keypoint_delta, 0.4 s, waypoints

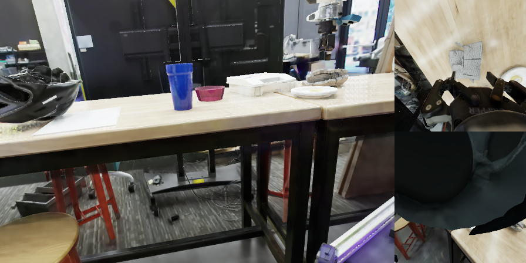R 562 56 1077, 0 100 0, -23 0 -97, 88. Camera 168, -2 31 95, 100 7 0

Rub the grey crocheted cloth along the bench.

R497553491495500500509499497
